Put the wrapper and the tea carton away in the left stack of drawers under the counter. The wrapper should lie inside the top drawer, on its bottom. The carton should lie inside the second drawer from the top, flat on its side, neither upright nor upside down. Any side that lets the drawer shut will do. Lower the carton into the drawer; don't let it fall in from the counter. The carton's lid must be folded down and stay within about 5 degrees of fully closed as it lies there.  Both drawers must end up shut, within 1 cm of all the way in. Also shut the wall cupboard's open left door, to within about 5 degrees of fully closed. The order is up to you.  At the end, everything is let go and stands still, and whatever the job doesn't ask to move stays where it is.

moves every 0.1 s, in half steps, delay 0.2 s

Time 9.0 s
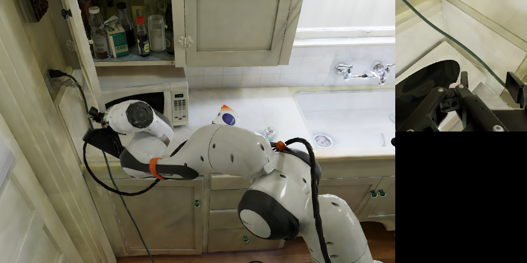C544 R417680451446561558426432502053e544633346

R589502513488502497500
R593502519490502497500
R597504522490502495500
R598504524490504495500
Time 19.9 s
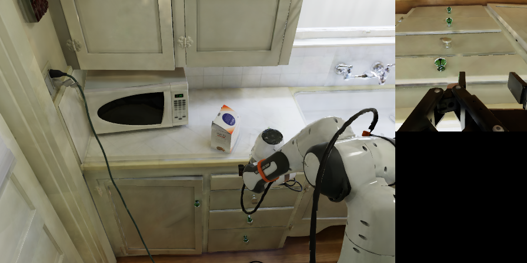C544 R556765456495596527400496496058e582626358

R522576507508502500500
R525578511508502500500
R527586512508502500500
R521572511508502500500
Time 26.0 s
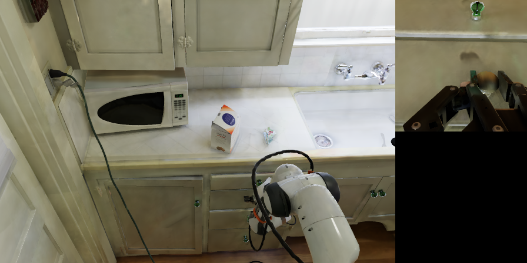C544 R570834476496588548400500493032e576693385

R513500379482504499490
R513500379480504499490
R512500367476504497490
R514500359476504497490
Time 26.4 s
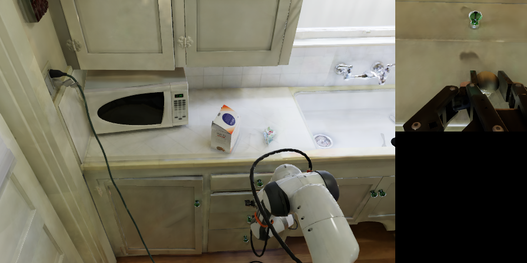C544 R571834468496588547400499492032e575690385

R512500369476504497490
R514500361476504497490
R514500357474504498490
R512500367476504497490
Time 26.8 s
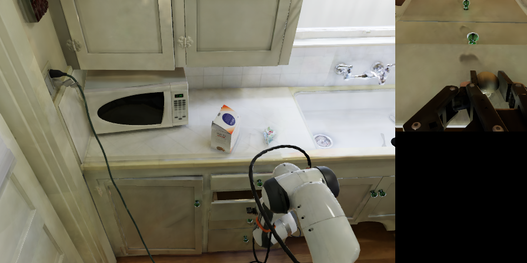C544 R571834457496591542400499493032e573685385

R512500361476502497490
R514500355476502495490
R512500365476502495490
R512500361476502495490
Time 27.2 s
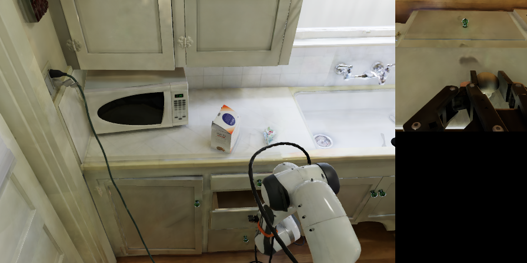C544 R572834445496593537400498493032e572681385

R512500363476502495490
R512500367476502497490
R512500387480502497490e502466496
R510500397480502497490
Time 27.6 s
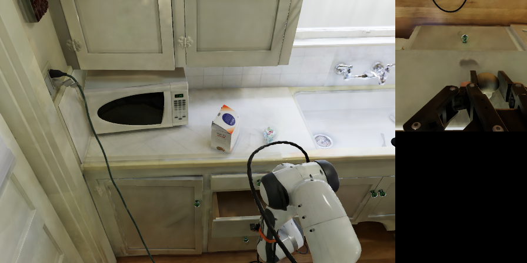C544 R573834433496595532400499493032e570678384

R511500405482502497490
R509500411482502497490
R509500415482502497490
R509500419484500497490
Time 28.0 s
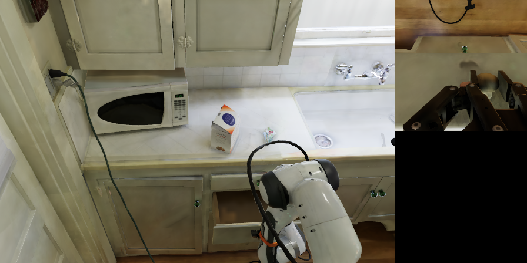C544 R573834426497596529400499494032e570676384

R509500421484500497490
R508500423484500497490
R508500425484500497490
R508500427486500497490
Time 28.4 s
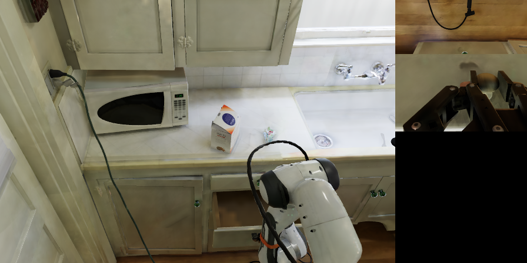C544 R573834422497596527400499494032e570676383

R508500433486500497490
R508500437486500497490
R507500444488500497490
R507500448488500497490
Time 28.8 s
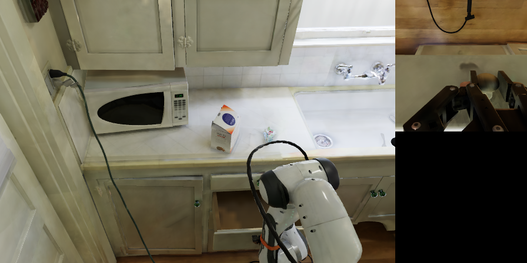C544 R574834419497597526400499494032e569675383

R507500448488500497490e512482499
R507500450488500497490
R507500452488500499490
R506500460488498499490
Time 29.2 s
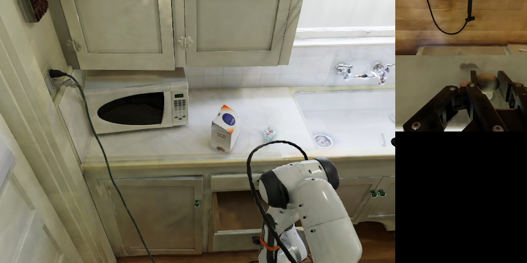C544 R574834418498597525400499495032e569675383

R506500468490498501490
R505500478492498500490
R505500488
R504500496
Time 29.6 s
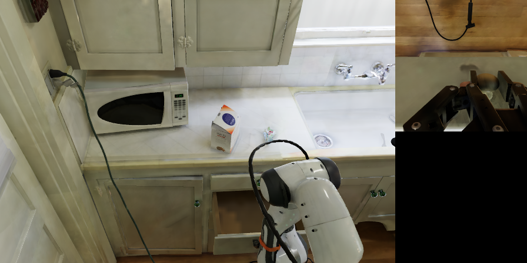C544 R574834413498598522400499494032e570674383

hold
R504500502
R504500504
R504500504
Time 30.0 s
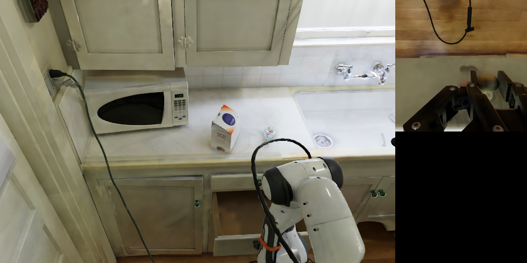C544 R574834412498598520400499494032e572673383

R504500504e492502498
R504500504e492502498
R504500504
R502500504
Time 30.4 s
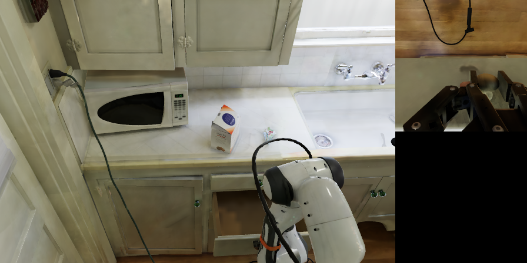C544 R574834412497598520400499494032e572673383

R502500506
R502500506
R502500506
R502500506
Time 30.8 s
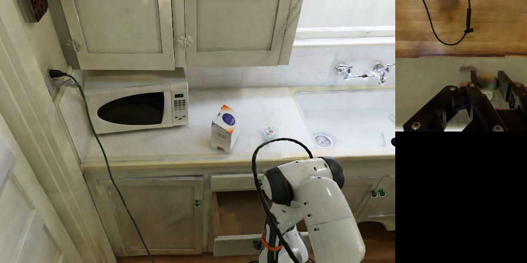C544 R574834412497598519400498493032e572673384

R502500506
R502500506502502498519
R502500506502502498519
R502500506502502498519
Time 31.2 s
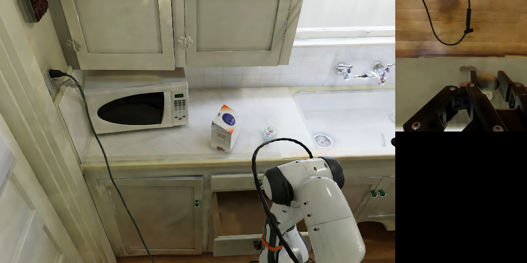C544 R574834412497598519400498493032e572673383

R496498506504504500513
R486498507
R484498507
R484498507
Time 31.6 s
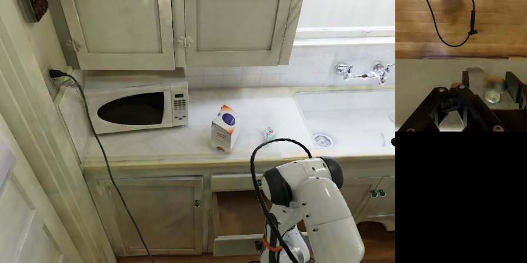C544 R576835412500598519400501494051e571673383

R484498509
R488498509
R492500506
R494500502
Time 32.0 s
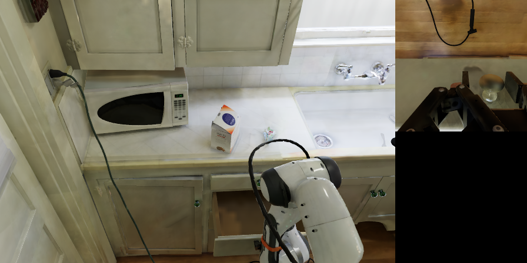C544 R575834412499598520400500494051e570673383

R496502502
R490456497496500500500
R485410491492500500500
R479366487490500499500
